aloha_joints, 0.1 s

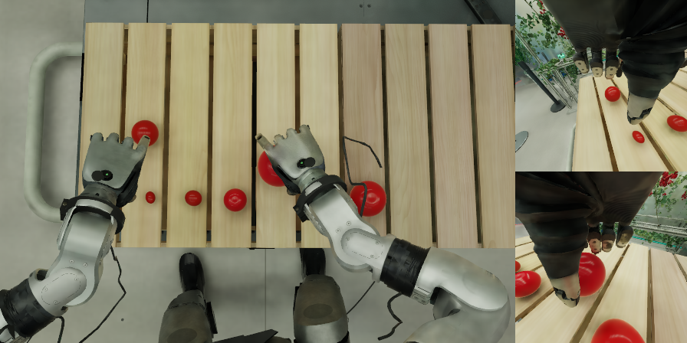R joints -29 -49 58 -18 -37 31 10, 281 -117 328, -1 0 -100, -92 -38 1, 81, tips -17 -58 136, -18 -163 131, 3 -89 86, 15 -87 85, 32 -94 83. L joints -41 61 -56 -31 52 38 -43, 298 105 371, -1 0 -100, 94 -33 -1, 72, tips -6 60 136, -8 152 133, 9 88 86, 22 90 84, 38 96 78. Camera 183 -59 1105, 12 -2 -99, -14 -99 1
[-0.723, 1.071, -0.973, -0.536, 0.906, 0.658, -0.755, 0.78, -0.006, 0.060, 0.136, -0.008, 0.152, 0.133, 0.009, 0.088, 0.086, 0.022, 0.090, 0.084, 0.038, 0.096, 0.078, -0.510, -0.849, 1.004, -0.307, -0.644, 0.549, 0.181, 0.88, -0.017, -0.058, 0.136, -0.018, -0.163, 0.131, 0.003, -0.089, 0.086, 0.015, -0.087, 0.085, 0.032, -0.094, 0.083]

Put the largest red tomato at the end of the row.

[-0.723, 1.071, -0.973, -0.536, 0.906, 0.658, -0.755, 0.81, -0.006, 0.061, 0.136, -0.008, 0.152, 0.134, 0.009, 0.088, 0.086, 0.022, 0.090, 0.084, 0.038, 0.096, 0.078, -0.503, -0.835, 1.009, -0.263, -0.636, 0.524, 0.156, 0.91, -0.017, -0.058, 0.136, -0.017, -0.162, 0.131, 0.003, -0.089, 0.086, 0.015, -0.087, 0.085, 0.032, -0.094, 0.083]
